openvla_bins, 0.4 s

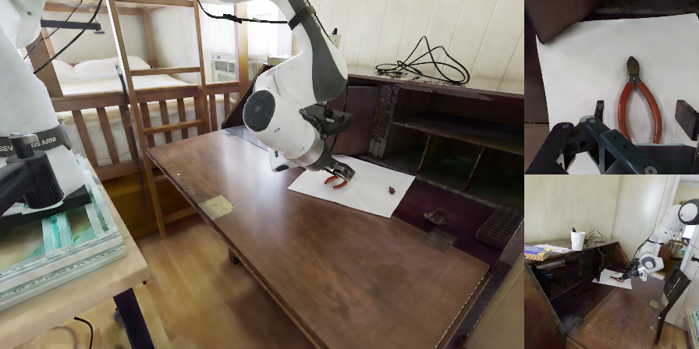R 198 -6 687, 60 30 74, 64 37 -67, 75. Camera 354, 0 -88 -47

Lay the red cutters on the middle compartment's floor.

128 135 132 128 128 128 216
